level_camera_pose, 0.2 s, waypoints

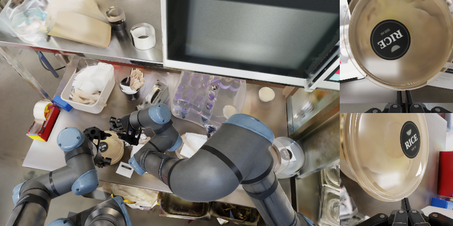R -257 964 412, -74 67 10, -66 -75 9, 0. L -287 964 248, 3 100 0, 99 -3 -15, 8. Camera 1040, 0 89 45, 100 0 0
R436741353426567510434425509000 L428741312503600500599497485008

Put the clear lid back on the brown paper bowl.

R435742352426567508434425509000 L428741312503600501599497486008
